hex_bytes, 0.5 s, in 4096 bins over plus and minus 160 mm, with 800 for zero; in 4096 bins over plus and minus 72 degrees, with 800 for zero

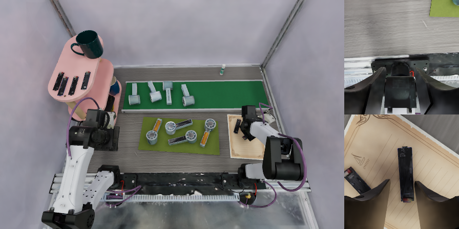R 399 937 417, 54 79 31, 47 2 -88, 39. L -282 780 283, 2 94 34, 100 0 -5, 46. Camera 966, -2 87 49, 100 2 0

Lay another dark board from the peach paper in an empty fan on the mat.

8007F38057FE8007FA8AE8008008008008008007A7
